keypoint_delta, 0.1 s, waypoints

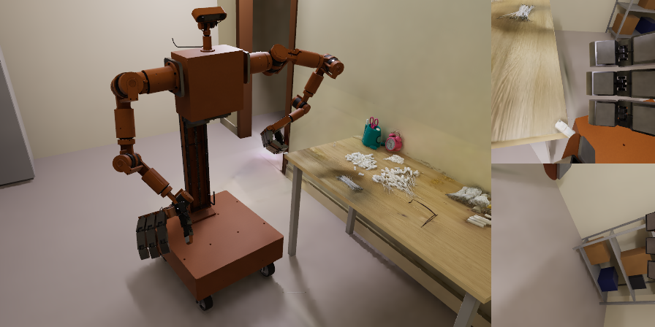R -260 970 1148, 46 80 -39, 71 -7 70, 114, tips -129 -30 147, -226 -162 111, -205 -196 107, -176 -221 95. L 203 963 1950, 58 76 -28, -22 -19 -96, 26, tips -134 67 122, -124 96 122, -98 120 119, -75 146 110. Base. Camera 987, 0 47 88, 100 0 0

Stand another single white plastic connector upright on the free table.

R499500500502500500502500501t500500500i501500501m501501501r500500500 L475530508537450487541450476t500500500m500500500r499501500 B500500501
